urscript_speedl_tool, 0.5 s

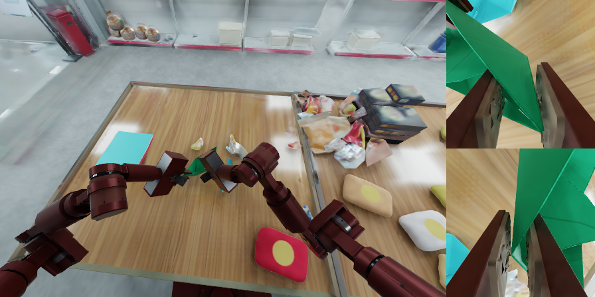R -53 562 249, -39 82 42, -56 -57 60, 7. L -133 551 224, 43 84 33, -52 52 -68, 16. Base. Head 0 58. Camera 744, 1 85 53, 100 -1 0

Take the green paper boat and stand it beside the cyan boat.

speedl(in_tool([0.001, -0.001, -0.016, -0.01, 0.00, -0.01]), a=5) # right
rq_move(133) # right
speedl(in_tool([-0.001, 0.000, 0.000, 0.00, 0.00, 0.00]), a=5) # left
rq_move(211) # left
set_base([0.000, 0.000, 0.000])
set_head([0.00, 0.00])
